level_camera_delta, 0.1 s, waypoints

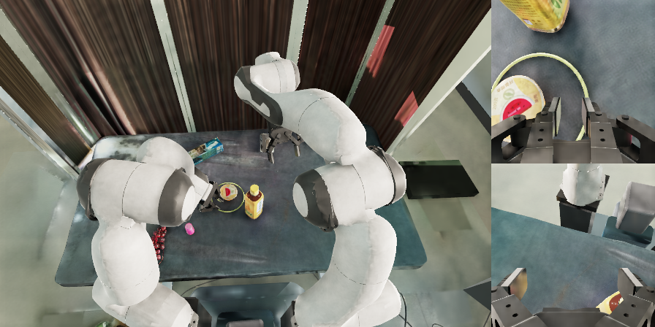R 127 766 556, 20 74 -64, -94 -3 -33, 85. L -123 1061 538, 49 87 4, -42 28 -87, 22. Camera 1111, -1 82 57, 100 1 0

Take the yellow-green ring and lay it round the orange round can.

R500500500500501500499 L499419499500500499540
